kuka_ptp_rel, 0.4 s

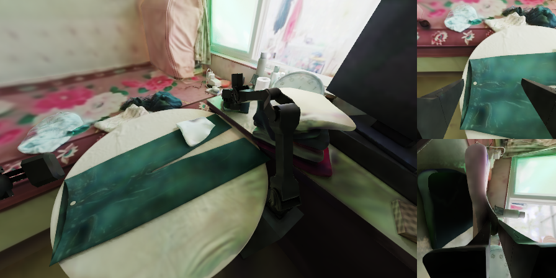R joints -17 122 95 5 23 -82, 567 -552 191, 70 -63 -35, 26 -22 94, 8. L joints 0 71 74 -44 0 0, 356 307 271, 75 0 -66, 0 -100 0, 86. Camera -19 23 561, 61 -38 -69, -53 -85 0

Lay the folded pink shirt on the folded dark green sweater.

R: PTP_REL {A1 0.22, A2 5.82, A3 9.28, A4 -19.58, A5 -0.14, A6 7.73}
R: GRIP(0.0)
